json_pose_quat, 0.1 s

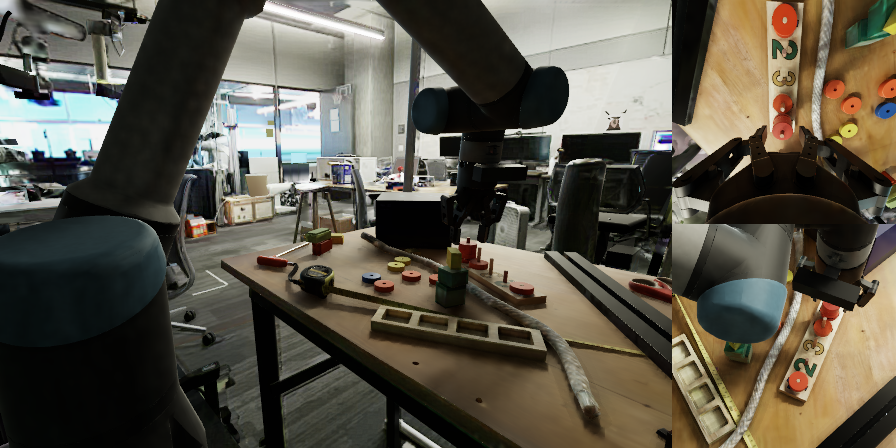R 646 49 70, 5 10 -99, -89 46 0, 52. Camera -1 -319 250, 61 76 -21, 78 -63 -2
{"arm": {"position": [0.646, 0.049, 0.070], "rotation": [0.048, -0.519, 0.853, 0.029], "gripper": 0.052}}

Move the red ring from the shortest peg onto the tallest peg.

{"arm": {"position": [0.598, -0.052, 0.046], "gripper": 0.051}}
